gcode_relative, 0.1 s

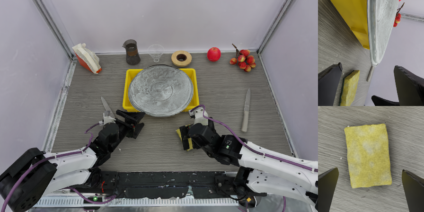R 183 -114 93, 69 26 -68, 36 -93 1, 84. L 250 122 93, 86 -39 -32, 30 -13 95, 66. Camera -115 2 853, 50 5 -87, 5 -100 -3

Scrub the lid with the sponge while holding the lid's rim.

T1 G91 G1 X0.4 Y1.4 Z-1.1 A-0.1 B0.0 C0.6 S84.2
T2 G91 G1 X1.2 Y-0.6 Z2.2 A-0.4 B-0.4 C0.1 S65.5
